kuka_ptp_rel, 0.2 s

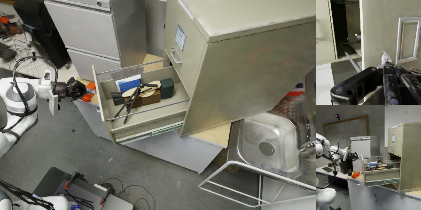R joints 31 -19 -1 -130 -71 108 17, 534 37 397, 60 -69 -41, -24 34 -91, 0. Camera 149 -455 1115, 52 21 -83, 40 -92 2

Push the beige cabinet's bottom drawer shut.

PTP_REL {A1 -1.35, A2 1.04, A3 -1.41, A4 0.71, A5 -1.62, A6 2.37, A7 -0.50}
GRIP(0.3)
